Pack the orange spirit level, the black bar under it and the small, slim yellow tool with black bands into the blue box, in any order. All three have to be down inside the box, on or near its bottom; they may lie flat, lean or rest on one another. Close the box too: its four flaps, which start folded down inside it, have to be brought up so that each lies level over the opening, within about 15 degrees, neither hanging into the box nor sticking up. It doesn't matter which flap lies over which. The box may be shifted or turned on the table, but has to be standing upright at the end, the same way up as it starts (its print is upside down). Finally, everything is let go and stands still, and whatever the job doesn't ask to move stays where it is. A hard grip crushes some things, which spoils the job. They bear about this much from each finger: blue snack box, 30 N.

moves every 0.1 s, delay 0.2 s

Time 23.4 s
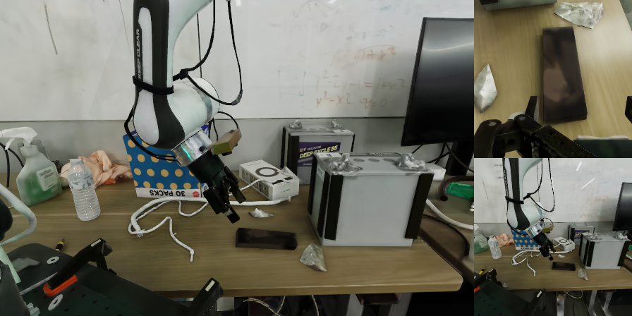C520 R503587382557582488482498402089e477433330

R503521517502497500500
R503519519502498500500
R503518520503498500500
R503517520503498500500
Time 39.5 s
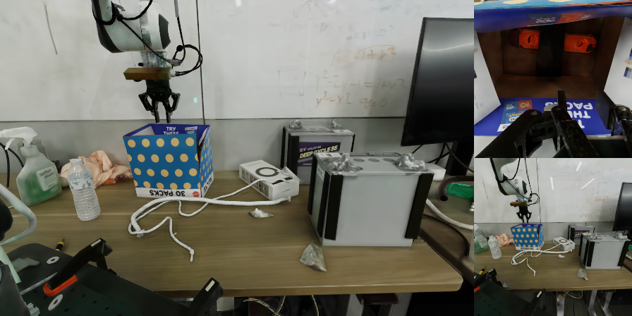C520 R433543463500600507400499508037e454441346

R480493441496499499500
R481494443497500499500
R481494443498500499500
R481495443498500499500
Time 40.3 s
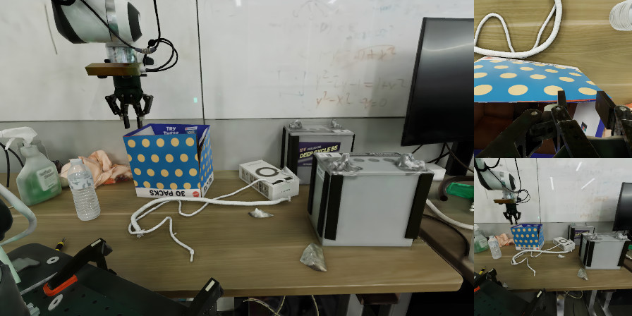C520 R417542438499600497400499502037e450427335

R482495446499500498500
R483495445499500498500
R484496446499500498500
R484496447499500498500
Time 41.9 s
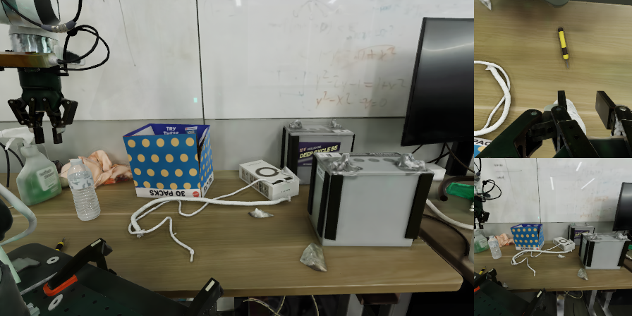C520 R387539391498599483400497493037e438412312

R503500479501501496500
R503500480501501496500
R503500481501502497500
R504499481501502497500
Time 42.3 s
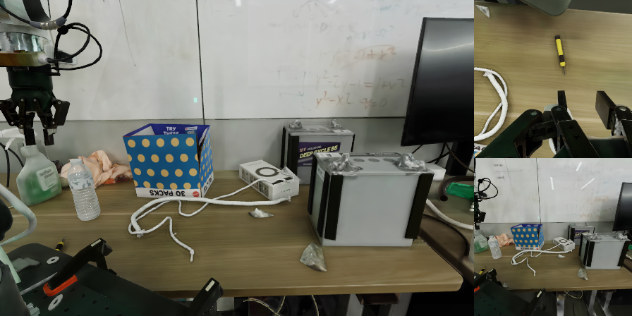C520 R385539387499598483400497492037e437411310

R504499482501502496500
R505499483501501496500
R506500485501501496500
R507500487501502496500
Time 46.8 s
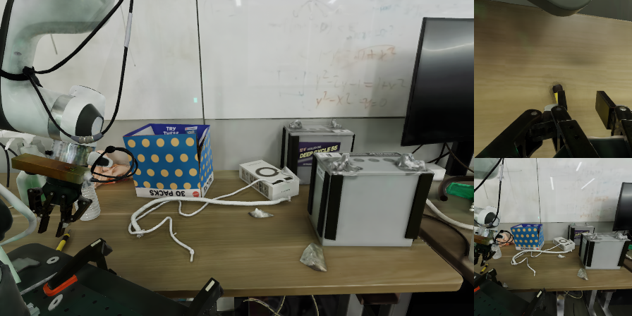C520 R385592376472590467405470498037e450439346

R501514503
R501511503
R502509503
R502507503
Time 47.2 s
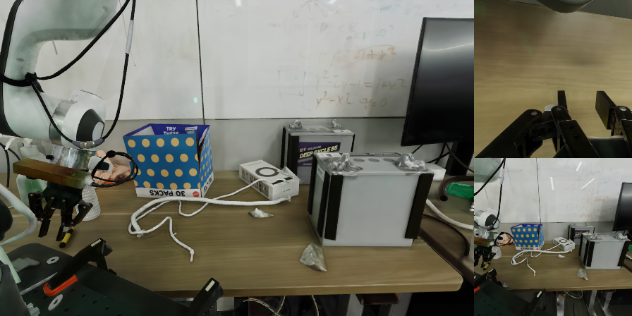C520 R385594376472590467405470498037e450441347

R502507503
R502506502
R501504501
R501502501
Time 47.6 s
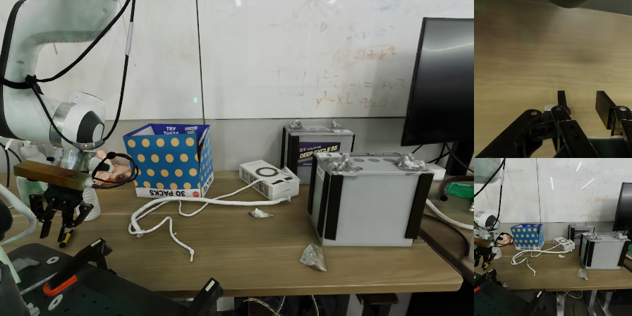C520 R385596377473591468404471497037e449441347

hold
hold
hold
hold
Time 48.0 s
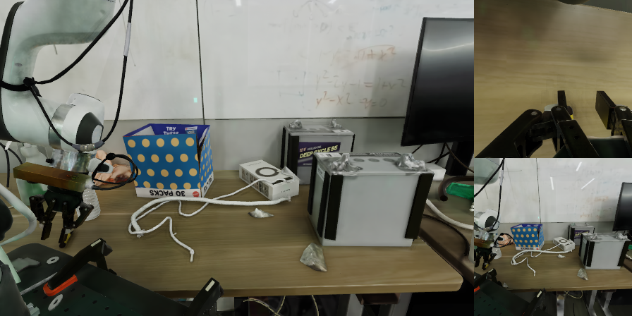C520 R385596377474591469404471497037e448442348

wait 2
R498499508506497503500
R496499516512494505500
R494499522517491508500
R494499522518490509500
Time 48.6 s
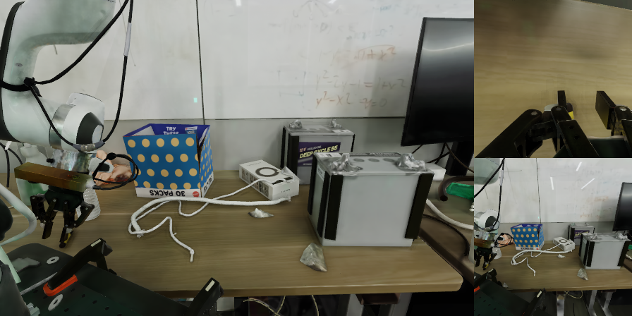C520 R385596380473592473405470493037e448442348

R495499519517490509500
R496498516515491509500
R496497513513492509500
R496497507509494507500
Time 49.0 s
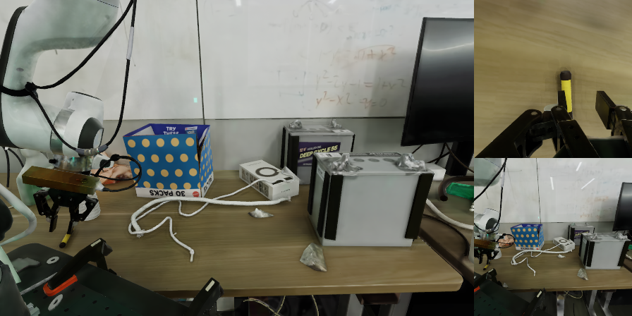C520 R384597388468594487409466477037e450443349

R496497505507495506500
R496497505506496505500
R495496506506496506500
R495496506507496506500
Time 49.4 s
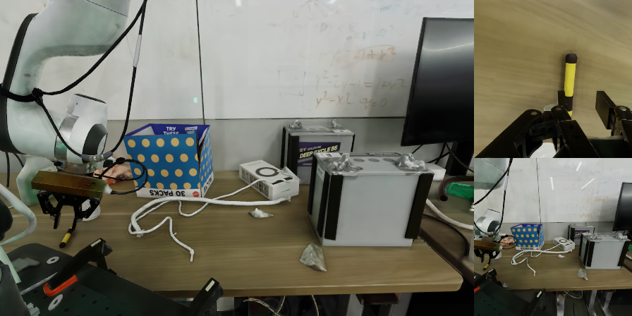C520 R383597391464593494412464469037e453446350

R496496506507496506500
R497497505506496505500
R497497501503498504500
R498496499502499503500
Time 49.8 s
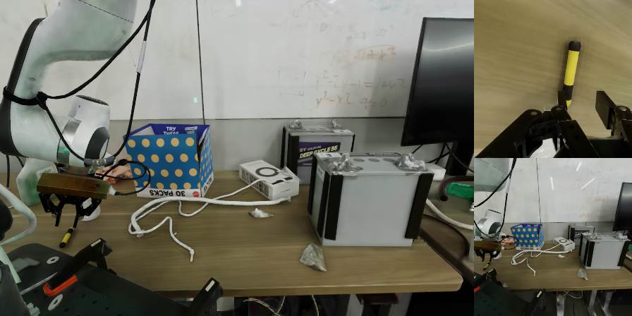C520 R383597394461592499415463463037e455447350

R498496498
R498495498
R498495497
R498496497
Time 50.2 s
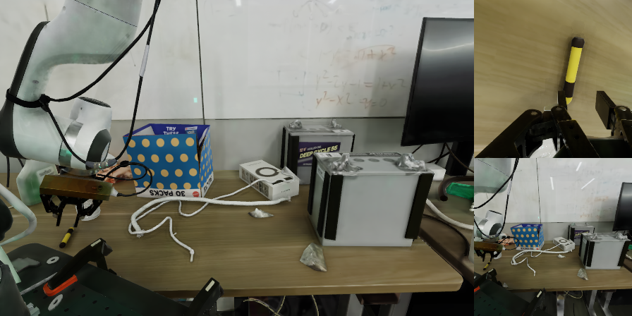C520 R383597394460592500415463462037e456448351

R499496497
R500498498
R501499499
hold
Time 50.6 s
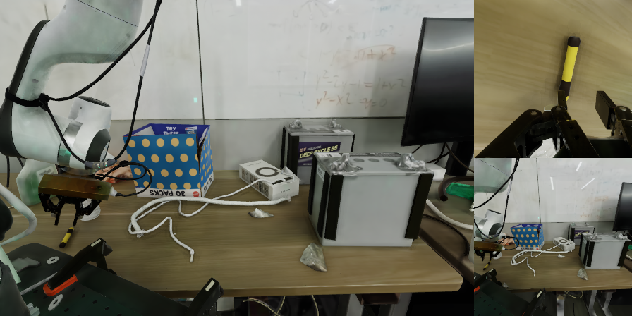C520 R382596394459591500416462461037e457448350

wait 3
R499511502
R498522504
R499526504
R500526505
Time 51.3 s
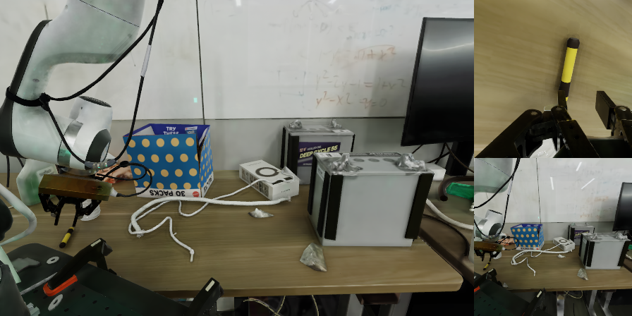C520 R382597393458591500416461462037e458449351

R500520505
R500514505
R500509505
R501506505
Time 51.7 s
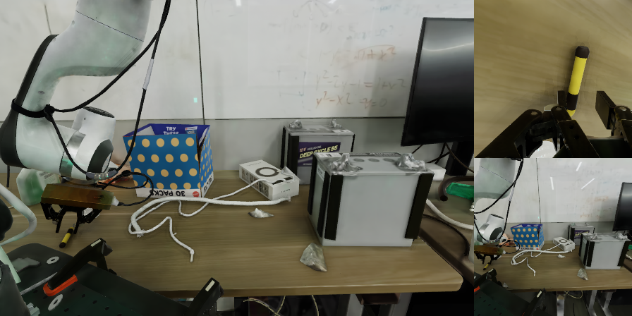C520 R382602393457590500416460462037e458453353

R501507505501499498481
R501509505501499498481
R501509505500499498467
R501509505500499498477
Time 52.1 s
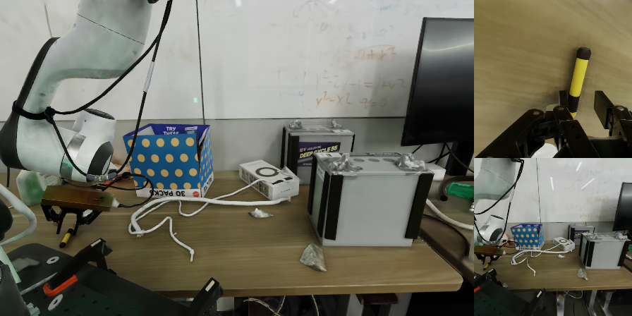C520 R382602393457590500417460462023e458454353

R501508505500499498486
R501507505500499498489
R501507505500499498489
R501507505500499498489
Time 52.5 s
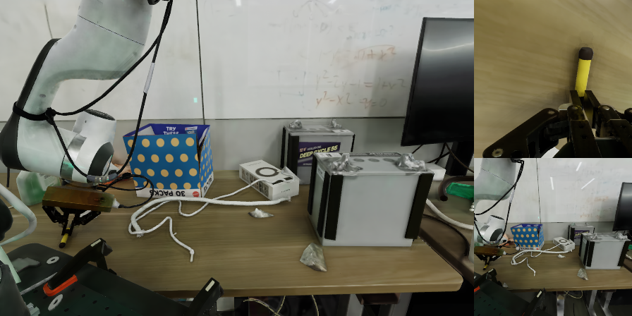C520 R382603393457590500417460461012e458454353

R501507504
R502507503
R503507501
R503507501
R516487497
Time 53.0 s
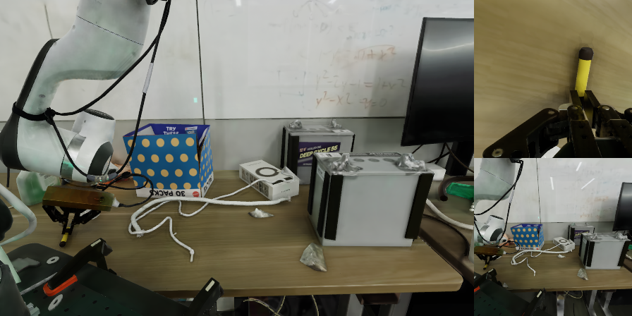C520 R381603394457590500417461460012e459453352

R530466494
R541445497499501496490
R548426499499502494490
R539436495499501494490
R537434498498501492490
R534434501497502490490
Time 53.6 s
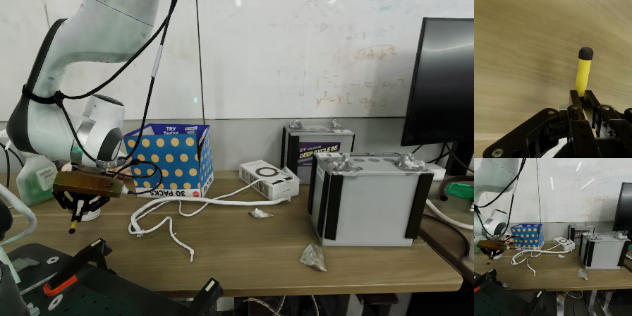C520 R391590398458591502416462462012e464445346

R534427508497504489490
R537422513497505488490
R540421517497506487490
R541423520497506487490
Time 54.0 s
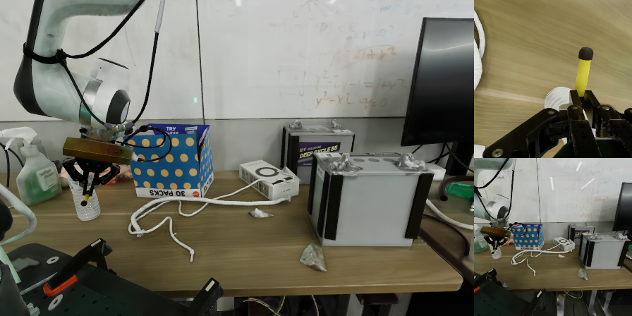C520 R399572403464593503413468462012e465431335

R542428526497506487490
R541433531497506487490
R536445531497506489490
R531456530497506491490
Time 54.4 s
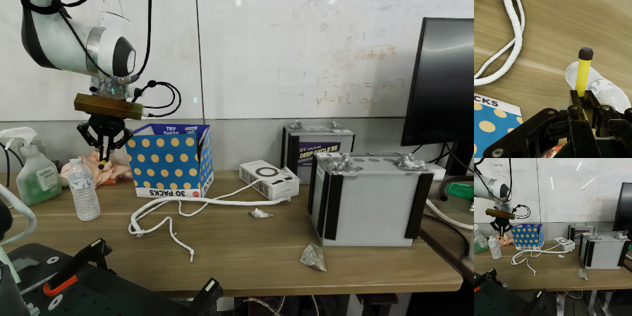C520 R411552414476597503409478466012e461421324

R528466528497505492490
R522477520497504493490
R519482523497504494490
R518485527497504494490
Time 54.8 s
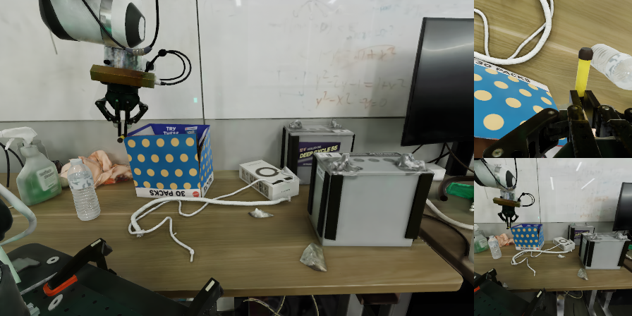C520 R420541424483598504406485469012e458419322

R519486533497504494490
R513491525497503496490
R513494528496503497490
R514496532496503496490
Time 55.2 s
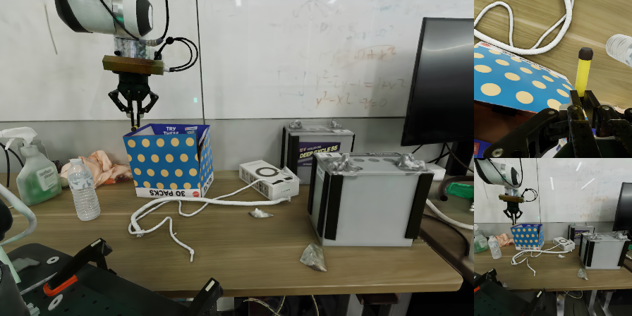C520 R427537434489599504405491471012e459422326

R517496538497503496490
R517497543497503496490
R517499544497504496490
R516500542497504496490
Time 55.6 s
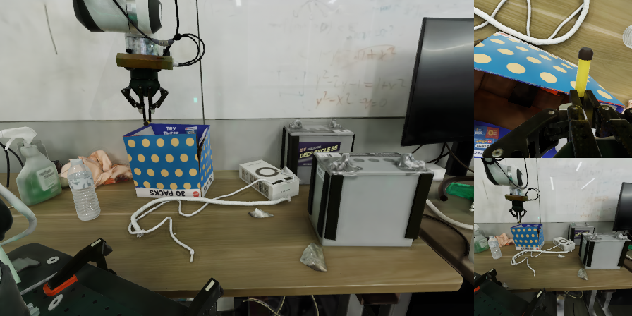C520 R433536442493600503404494472012e460427332

R510500533497503497490
R508499528497503498490
R506498524497503498490
R506497522498503498490
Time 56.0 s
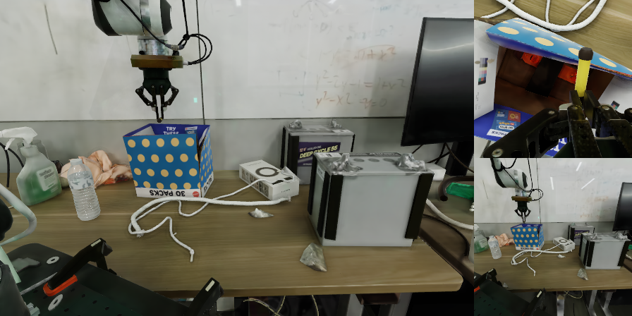C520 R438537453497600502404498473012e460434339

R505497519498503499490
R504497516498502499490
R503497513498502499490
R502496511
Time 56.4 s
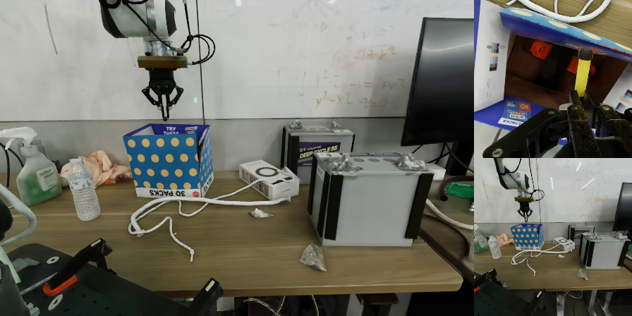C520 R441537459499600502403499475012e460439343

R502496509
R502496509
R502496508498501499490
R501496505
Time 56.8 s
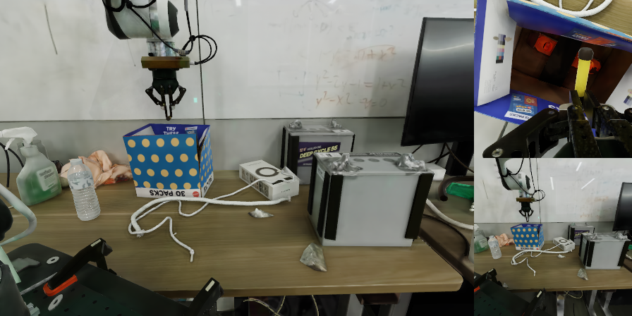C520 R442537462500600502403500476012e460442346

R499496503
R498496500
R498496499
R498496498
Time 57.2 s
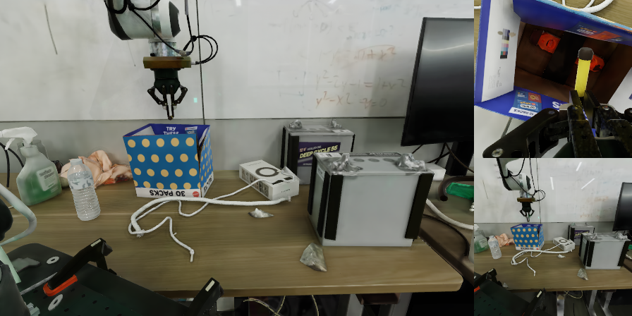C520 R443537464500600502403501476012e459443347

R499496498
R498496499
R498497499
hold
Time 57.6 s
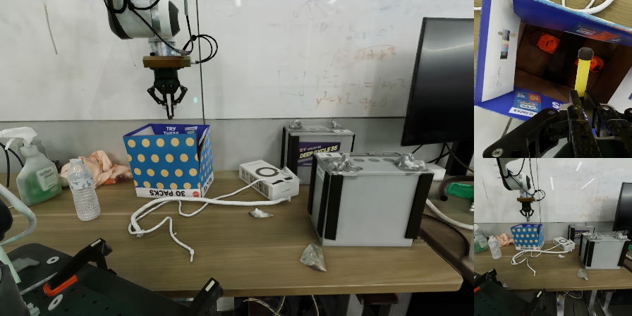C520 R443536464501600500403501476012e459444347

hold
hold
hold
hold
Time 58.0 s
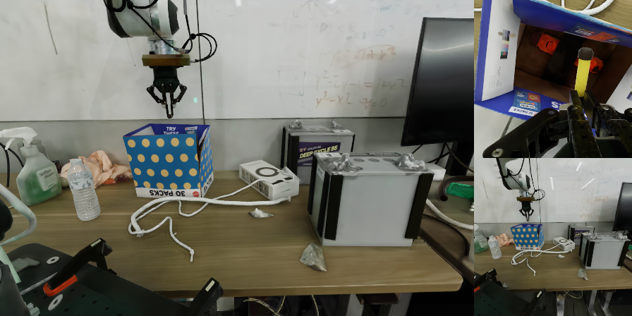C520 R443536464501600500403501476012e459443346

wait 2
R509500488501498501490
R518500476502495501490
R526499466503492501490
R531497457504489502490
R531495450504488502490
R529495447504488502490
R528496445505488501490
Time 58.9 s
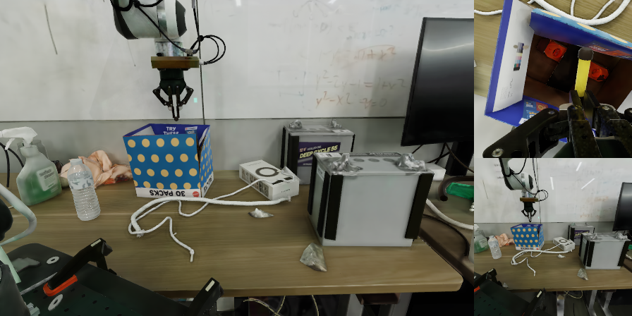C520 R451537457499600502405500469012e464438341

R527496444505488501490
R527497444505489501490
R528499444505489501490
R529501445505488501490
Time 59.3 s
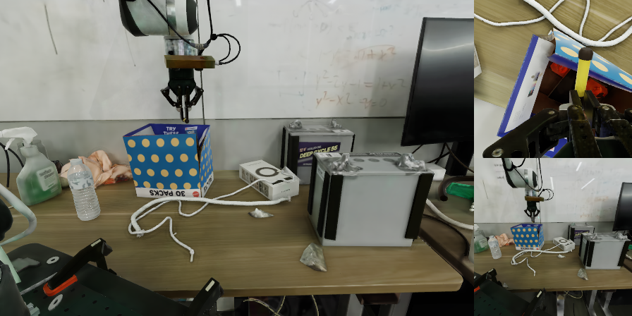C520 R460536446496600504409498459012e468429331

R527503447505488500490
R527510449505487500490
R526515451506487501490
R524518454506487501490
